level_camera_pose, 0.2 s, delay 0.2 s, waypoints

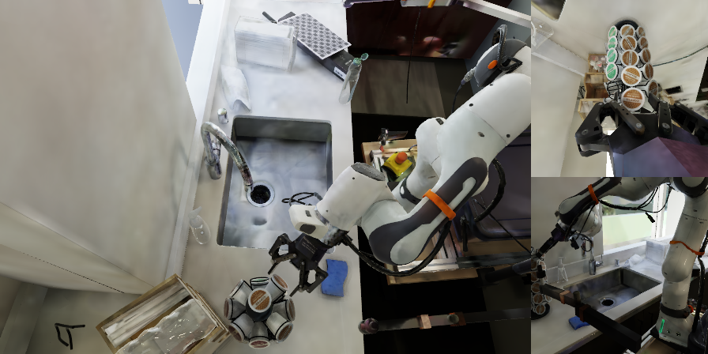R 42 844 144, -50 70 -51, 70 -2 -71, 70. Camera 1162, 0 89 45, 100 0 0
R511711286450570449570498429070

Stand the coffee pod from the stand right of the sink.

R510711286449569449571500429069
